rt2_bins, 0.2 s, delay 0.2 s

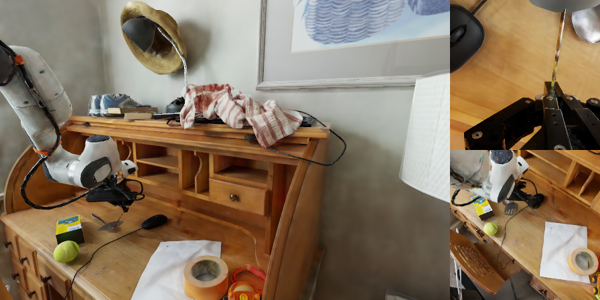R 656 184 58, 31 24 -92, -65 76 -3, 4. Camera 246 -671 478, 77 61 -20, 63 -78 0

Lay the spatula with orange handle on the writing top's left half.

0 126 128 129 128 129 127 254
